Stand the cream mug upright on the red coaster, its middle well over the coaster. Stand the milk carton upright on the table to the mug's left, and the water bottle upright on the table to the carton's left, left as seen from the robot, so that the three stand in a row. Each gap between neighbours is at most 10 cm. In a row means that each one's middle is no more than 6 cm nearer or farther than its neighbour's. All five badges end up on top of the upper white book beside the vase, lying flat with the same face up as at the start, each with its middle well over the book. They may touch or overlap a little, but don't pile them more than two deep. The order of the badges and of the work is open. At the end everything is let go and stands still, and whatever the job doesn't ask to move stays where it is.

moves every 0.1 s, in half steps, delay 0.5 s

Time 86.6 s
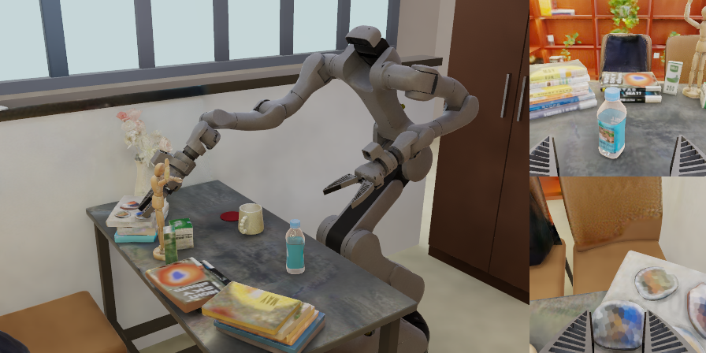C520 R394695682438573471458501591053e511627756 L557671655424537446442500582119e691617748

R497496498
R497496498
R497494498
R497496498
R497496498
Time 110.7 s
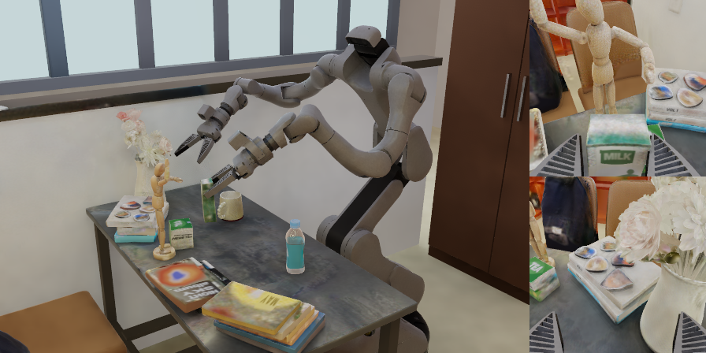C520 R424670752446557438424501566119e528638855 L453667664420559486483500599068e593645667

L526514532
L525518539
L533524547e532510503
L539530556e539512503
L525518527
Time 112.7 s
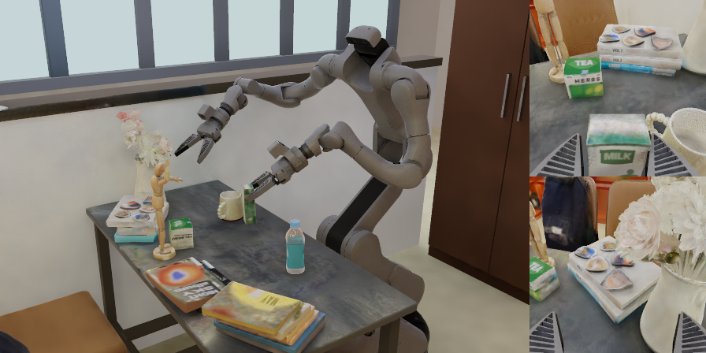C520 R424670752446557438424501566119e528638855 L483688703420559486483501599067e621659679

L499510497e507506514
L499510497e508508517
L503514502
L502512501
L498504499
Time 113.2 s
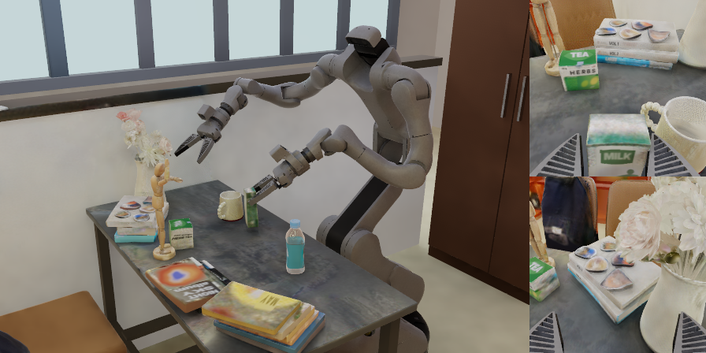C520 R424670752446557438424501566119e528638855 L485692705420559486483500599067e624661682

hold
L498498496
L498498496
L498498496
L499498497
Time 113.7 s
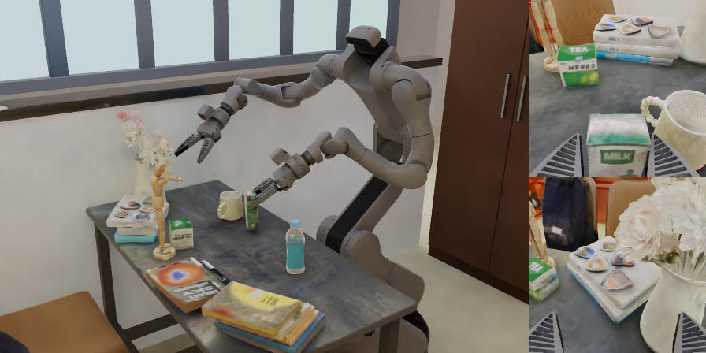C520 R424670752446557438424501566119e528638855 L485694705420559486483500599067e626661684

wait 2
L498498499501498498517
L500498500501498498517
L502502504501500498511
L502504504
L502502504
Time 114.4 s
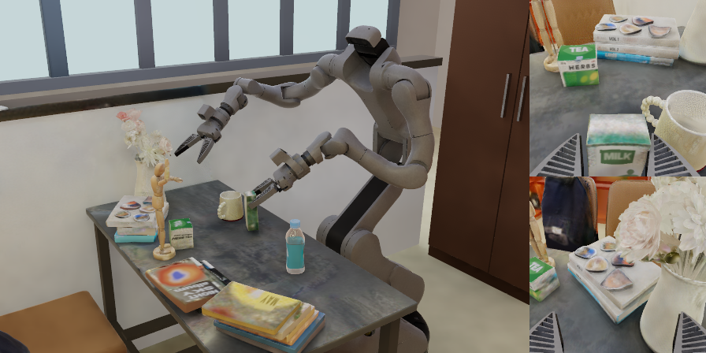C520 R424670752446557438424501566119e528638855 L485694705420559486483500599067e626661684

hold
hold
L518484502
L535468505
L551456511
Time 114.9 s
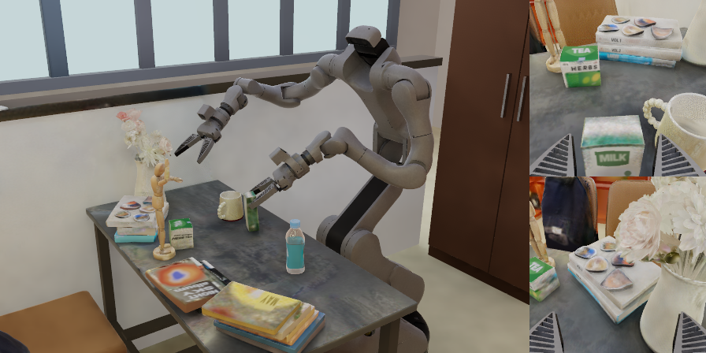C520 R424670752446557438424501566119e528638855 L485694705420559485482500598083e626662685

L558452511
L560466490500496500521
L559480470500492500521
L545492473500492500512e546500529
L538502465500490500500e545498526
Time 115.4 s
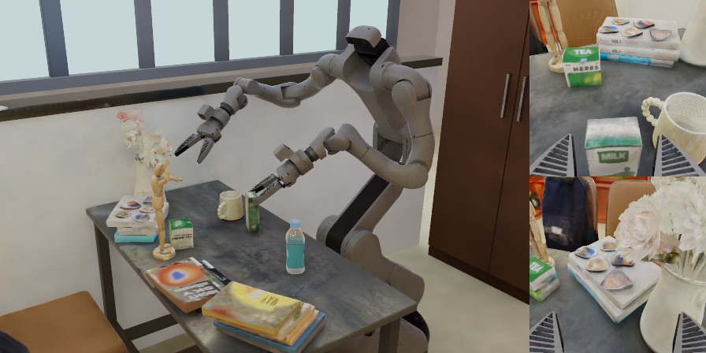C520 R424670752446557438424501566119e528638855 L490690705421559485482500598083e628662686

L541508451501488498500
L543508440501486498500
L526504469500492500500
L526504472502492501500
L534504450502488501500
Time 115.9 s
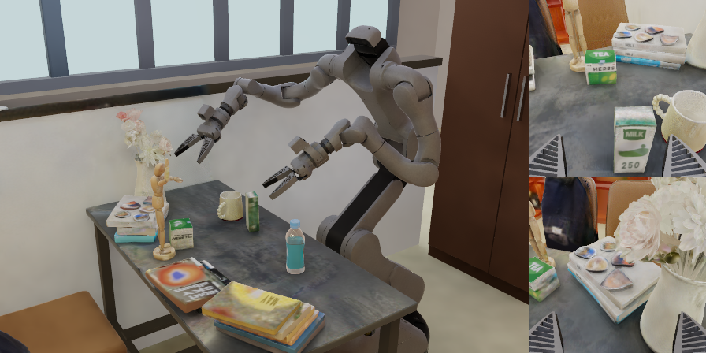C520 R424670752446557438424501566119e528638855 L501683701421558482478500598103e638662691

L542506439500486500500
L526504469500492500500
L524504468500492500500
L531504448500488500500
L537506438500486500500
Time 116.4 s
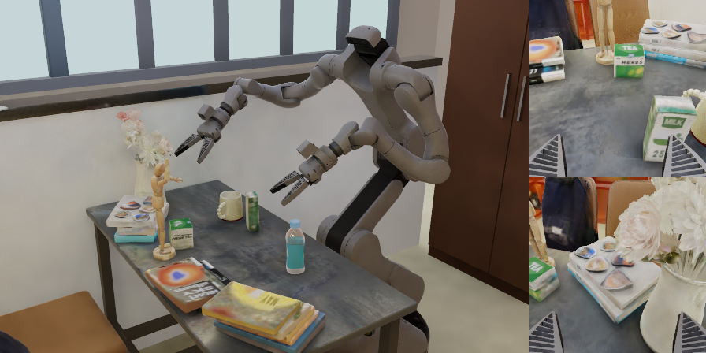C520 R424670752446557438424501566119e528638855 L511684688424559474468500595103e649659693

L521504469502492501500
L520504467502492501500
L524504446500488500500
L531508437500486500500
L518506464502492501500
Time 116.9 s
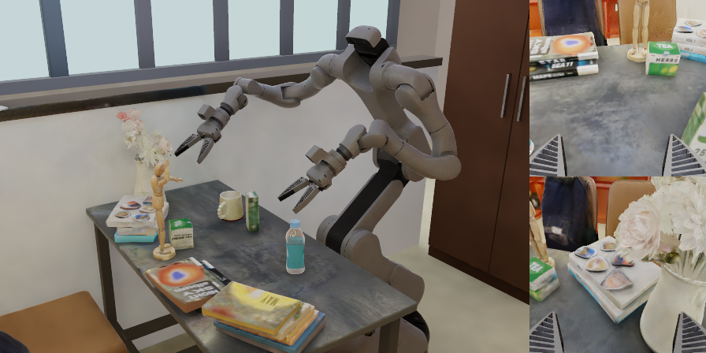C520 R424670752446557438424501566119e528638855 L519685675427559466458500591103e658656693

L514506461502492501500
L518506442500488500500
L520506431500486500500
L513506434502486501500
L507504440502488501500
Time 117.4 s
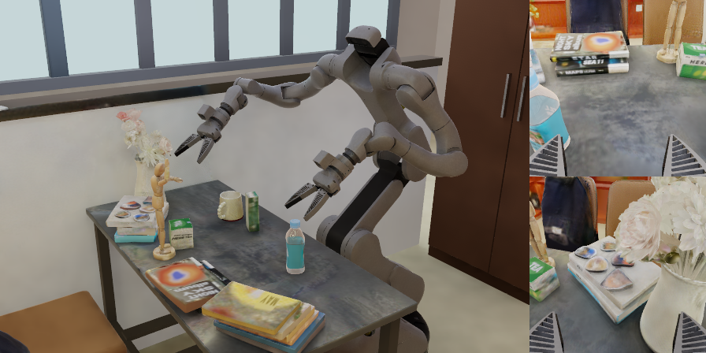C520 R424670752446557438424501566119e528638855 L525686663430559459450500586103e664653694

L502500448501492503500
L502500458500494500500
L500500471
L500500476500496500500
L500500476499496502500
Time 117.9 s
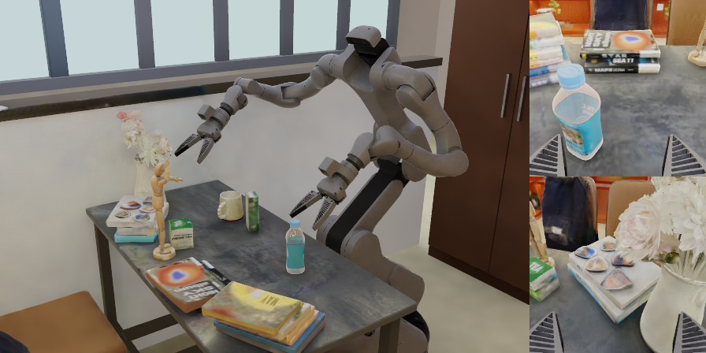C520 R424670752446557438424501566119e528638855 L530688648435559453441500581103e665652695

L500500478499496502500
L500498478
L499496480500496500500
L498496482
L500498486500496500500e498498489
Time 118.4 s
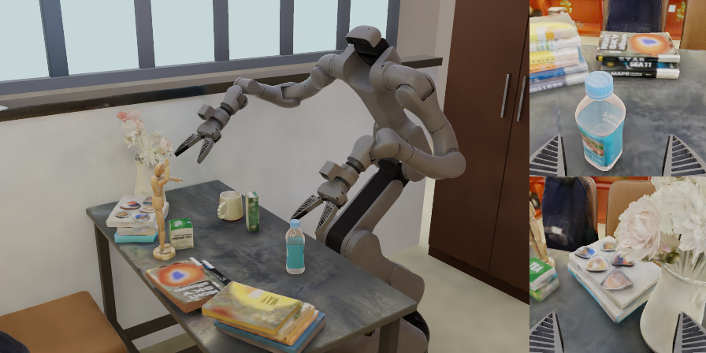C520 R424670752446557438424501566119e528638855 L530689640437559450438500578103e663653694

L502500487e502496489
L499498487
L498496492
L497496493
L497496498
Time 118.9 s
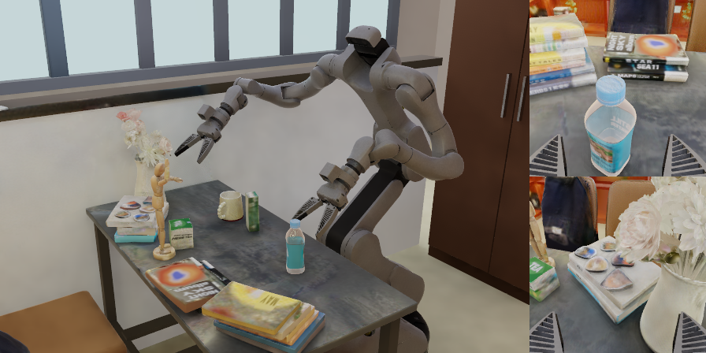C520 R424670752446557438424501566119e528638855 L530689636438560449436500577103e662654693

L497496498
L497496498
L497496498
hold
hold
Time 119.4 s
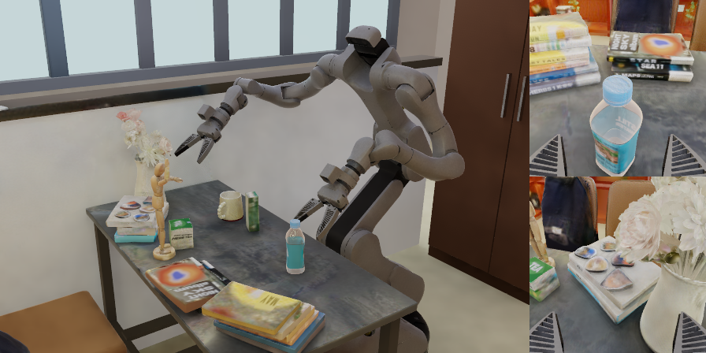C520 R424670752446557438424501566119e528638855 L531689634439560448435500576103e662653692

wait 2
L485514490499500502500
L472526481
L481516482
L484512482
L481516482
L481516482
L487508487
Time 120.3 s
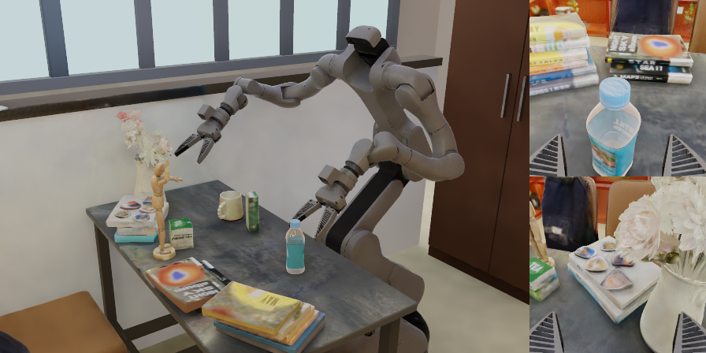C520 R424670752446557438424501566119e528638855 L528691633438559448435499576103e661653691

L491506489
L491508489
L491506489
L492506490
L494506491
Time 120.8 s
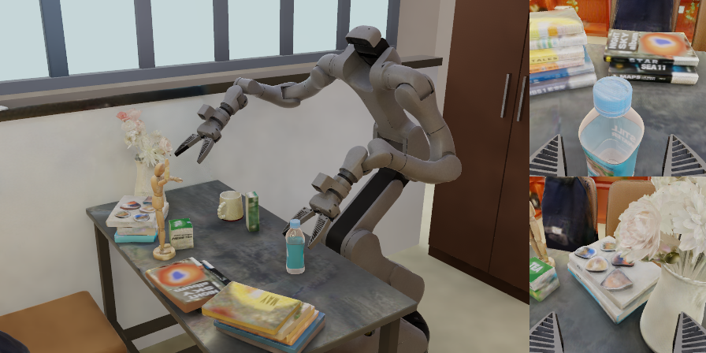C520 R424670752446557438424501566119e528638855 L524695630438559448435499576103e657654687

L494506491
L493504493
L495502494
L498500496497500501495
L499500497497500501495
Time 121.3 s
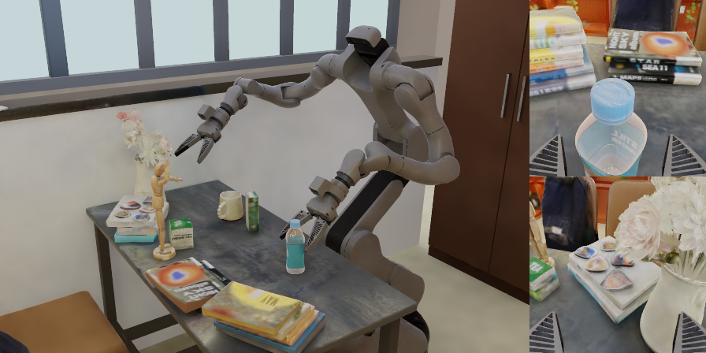C520 R424670752446557438424501566119e528638855 L521697628438559448435499576103e655654686

L501502498498500499489
L503504499498500499489
L503502499498500499489
L503502499500500500489
L502502501500500500489
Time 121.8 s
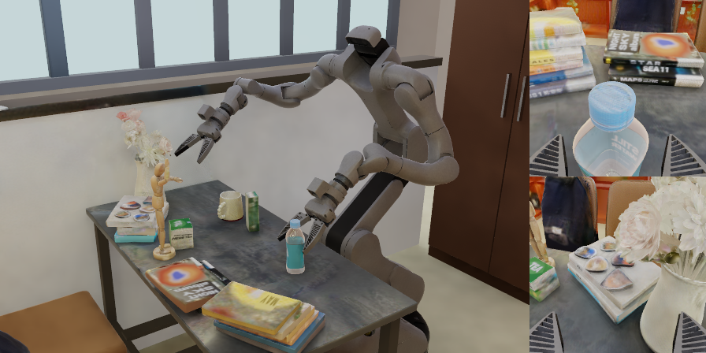C520 R424670752446557438424501566119e528638855 L520698626438558447435499576100e654654685

L501500498500500500489
L501498498500500500489
L500500500500500500489
L500500500500500500489
L500500500500500500489
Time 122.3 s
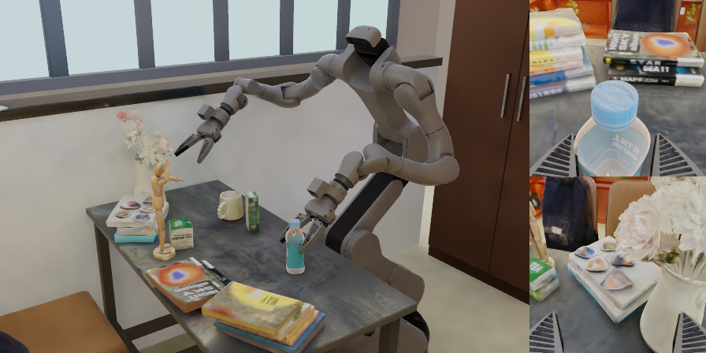C520 R424670752446557438424501566119e528638855 L520698626438558447435500576076e655654685

L500500500500500500495
L500500500500500500495
L500500500500500500495
L500500500500500500505
hold
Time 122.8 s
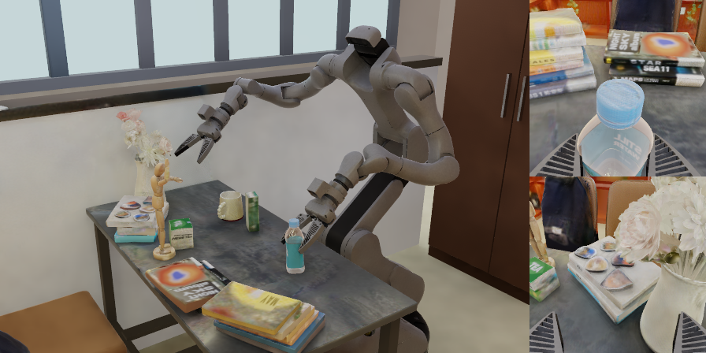C520 R424670752446557438424501566119e528638855 L520698626438558447435500576069e655654685

hold
L502478504
L504456508
L491456535500506500500
L478468560500510500500
L481482550500508500500
L479492549500510500500
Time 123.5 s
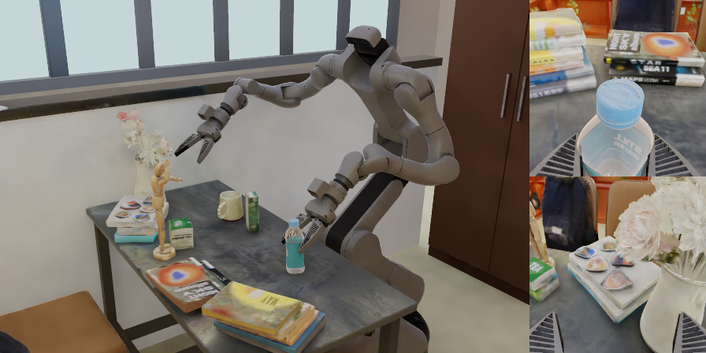C520 R424670752446557438424501566119e528638855 L521698626438558447435500576069e655654685

L473498561500512500500
L471498567500512500500
L474496562500510500500
L472496563499510502500
L472496563499512502500
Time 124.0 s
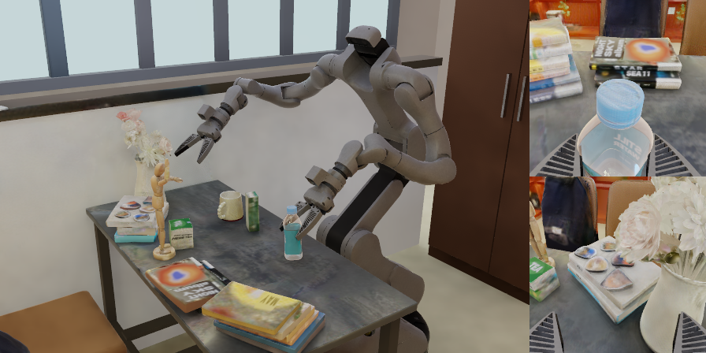C520 R424670752446557438424501566119e528638855 L518691636436558450439500579069e653656687

L472494563499510502500
L470494562497510501500e475514512
L470494562500510500500
L469494566502512501500
L471494560499512502500
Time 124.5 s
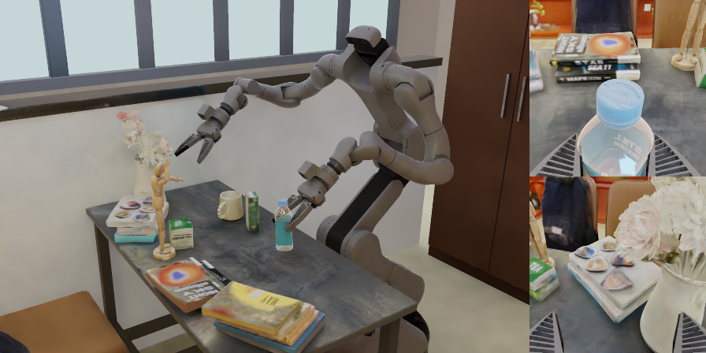C520 R424670752446557438424501566119e528638855 L511692653431559458448500585069e650657688

L476496549499508502500
L482494529499504502500e482510512
L485502521499504502500
L488510525
L490510522500504500500
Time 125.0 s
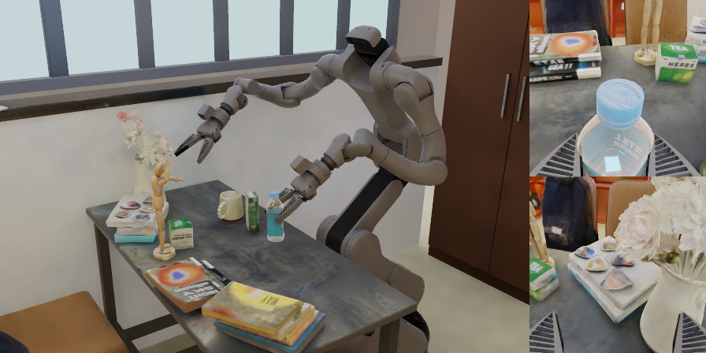C520 R424670752446557438424501566119e528638855 L504692671427559465457500590069e645660689

L491506513
L492508504
L494508501
L497508501
L497508501
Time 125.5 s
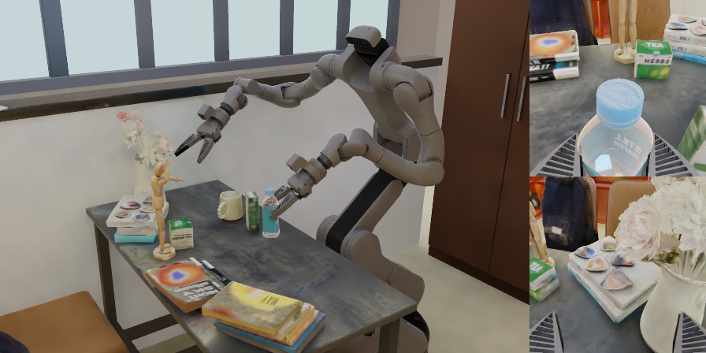C520 R424670752446557438424501566119e528638855 L501694679425559469461500592069e643661691

L500512500
L500512500
L499510502e503502509
L499504502e500504510
hold
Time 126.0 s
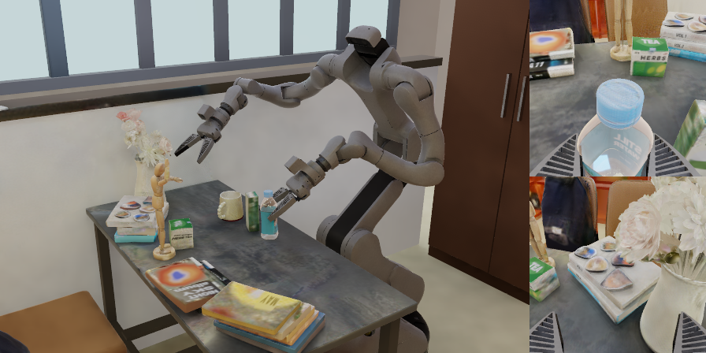C520 R424670752446557438424501566119e528638855 L500696681425559469462500592069e642661690

hold
hold
L500500500500500500536
L500500500500500500536
L500500500500500500522
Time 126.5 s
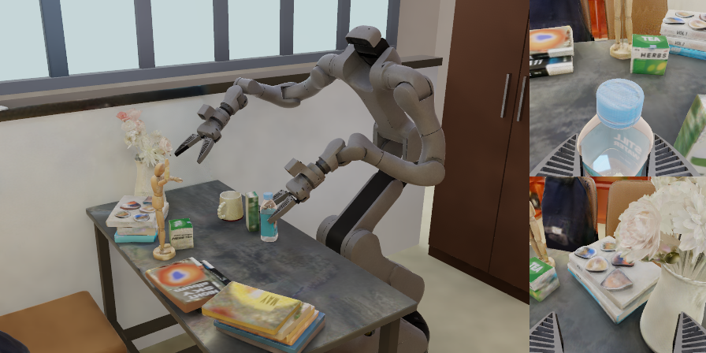C520 R424670752446557438424501566119e528638855 L500698681425558469462500592069e643661691

hold
hold
hold
hold
L515486506
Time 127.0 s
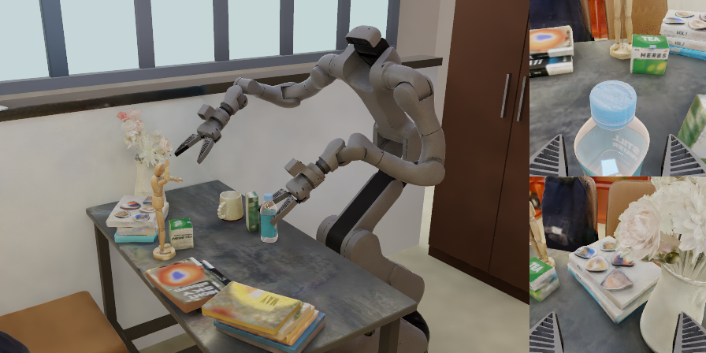C520 R424670752446557438424501566119e528638855 L500698681425558469462500592102e643661691

L529474510
L541464518
L547460523
L550458527
L550460527
L557460527
L563458528
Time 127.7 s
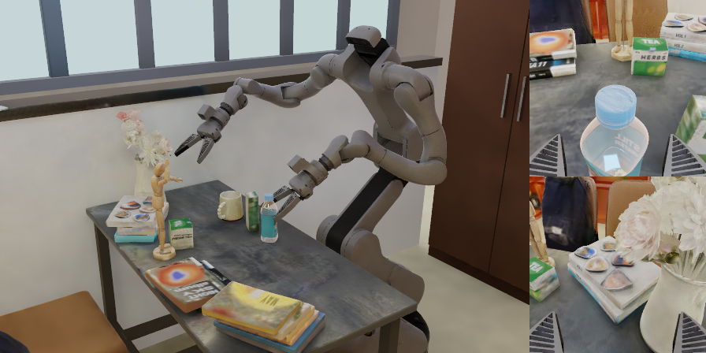C520 R424670752446557438424501566119e528638855 L503694682425558469462500592104e646660692

L546474524e535492531
L526488515e519496522
L516494508
L511494505
L511494502
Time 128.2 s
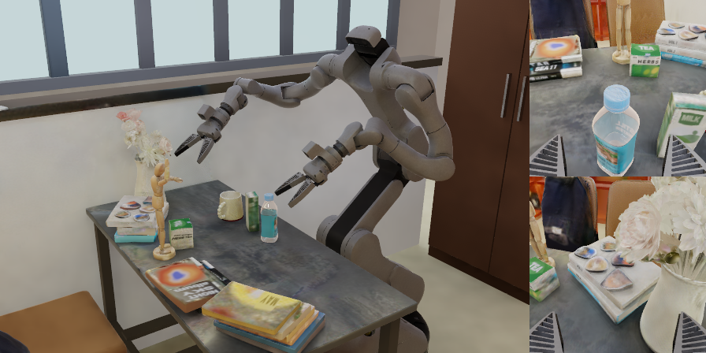C520 R424670752446557438424501566119e528638855 L516683687425558469462500592104e654659698

L511494502
L511494502
L511494502
L506498502
hold
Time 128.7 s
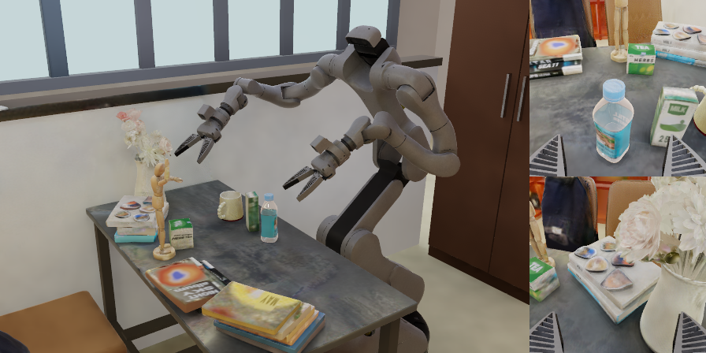C520 R424670752446557438424501566119e528638855 L522680690425558469462500593104e660657702

hold
hold
hold
hold
hold
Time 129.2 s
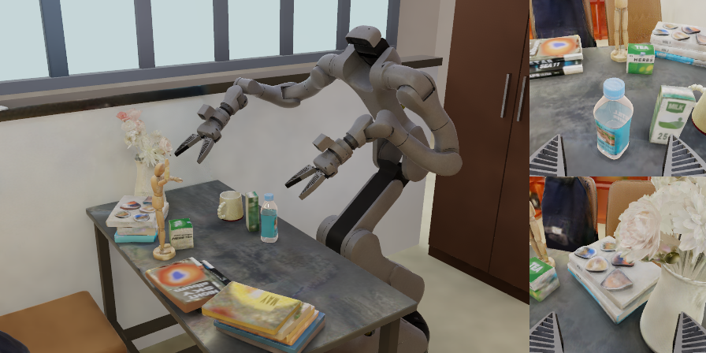C520 R424670752446557438424501566119e528638855 L524679691425559469462500593104e661656703

hold
hold
hold
hold
hold
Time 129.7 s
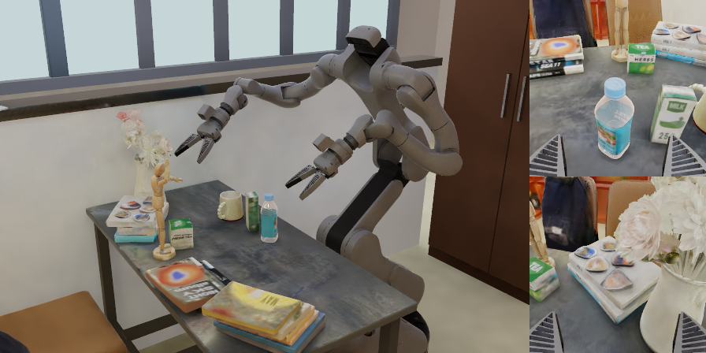C520 R424670752446557438424501566119e528638855 L524679691425559469462500593104e661656703

hold
hold
hold
hold
hold
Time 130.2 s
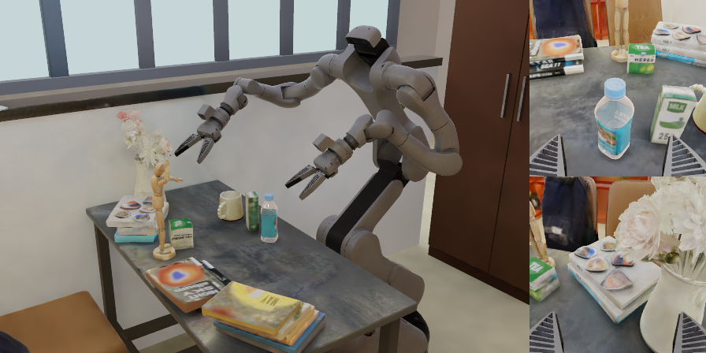C520 R424670752446557438424501566119e528638855 L524679691425558469462500592104e661656703

hold
